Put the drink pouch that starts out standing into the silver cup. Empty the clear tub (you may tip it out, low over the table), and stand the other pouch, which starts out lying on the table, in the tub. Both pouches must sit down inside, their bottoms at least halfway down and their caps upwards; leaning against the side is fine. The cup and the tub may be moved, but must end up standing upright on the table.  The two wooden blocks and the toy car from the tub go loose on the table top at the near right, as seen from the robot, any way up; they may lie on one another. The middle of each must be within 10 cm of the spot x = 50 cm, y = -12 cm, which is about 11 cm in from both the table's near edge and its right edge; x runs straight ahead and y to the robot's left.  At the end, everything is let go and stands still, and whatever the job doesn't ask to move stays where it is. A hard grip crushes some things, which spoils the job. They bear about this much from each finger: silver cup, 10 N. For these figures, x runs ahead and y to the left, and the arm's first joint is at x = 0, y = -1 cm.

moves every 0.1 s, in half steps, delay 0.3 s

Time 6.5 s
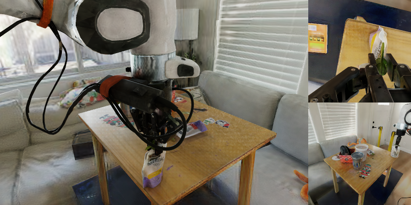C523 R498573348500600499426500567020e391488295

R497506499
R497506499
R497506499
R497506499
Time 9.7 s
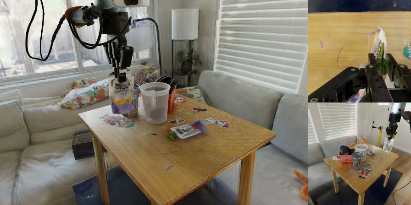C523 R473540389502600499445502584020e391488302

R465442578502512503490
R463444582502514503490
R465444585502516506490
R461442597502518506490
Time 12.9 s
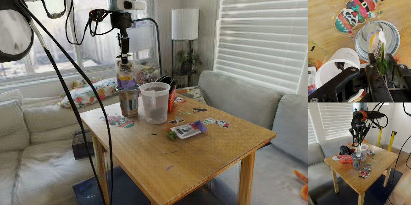C523 R469540446500600499475501597020e421502343

R504496502
hold
hold
hold
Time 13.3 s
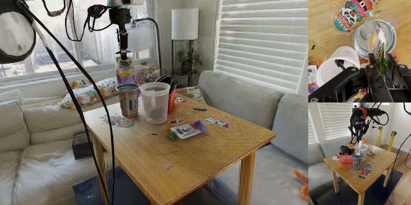C523 R469537447500600500476500597019e421502344

hold
hold
R499516498
R502530499
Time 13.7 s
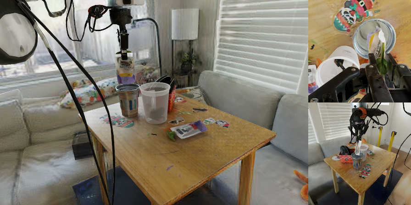C523 R469538448500600500476500597019e421503344

R503560498
R504584499
R503602493
R500602486
R497580478
R495564474
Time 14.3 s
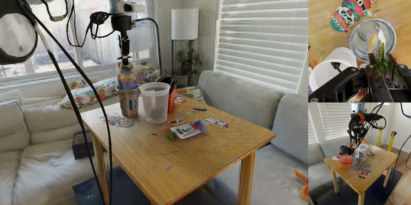C523 R470547450500600499475501597019e421503344

R492550474
R492544474
R494538476
R495534477
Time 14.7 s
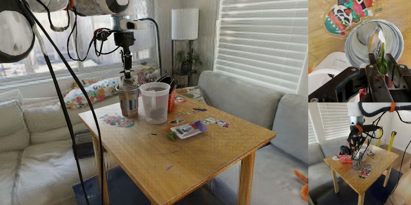C523 R470559450500600498475502597019e421502343

R496528479
R496524479
R496522479
R496522479
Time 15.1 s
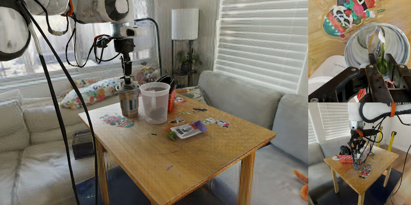C523 R470564450501600498475502597019e420501342

R497520481
R497516481
R497510481
R497506481504502502523
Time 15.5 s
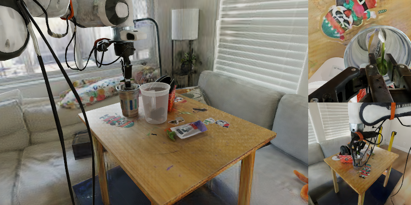C523 R470567450501600498475502597019e420501341

R497504481504502502523
R497504481504502502523
R494506480502502503515
R491512482501500504506
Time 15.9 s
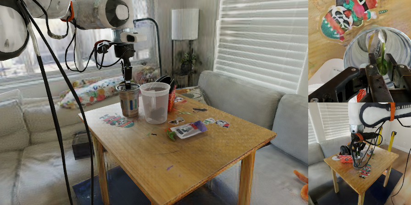C523 R470567450501600499475502597027e420500340

R491518487
R494518494
R497512499
R499506503
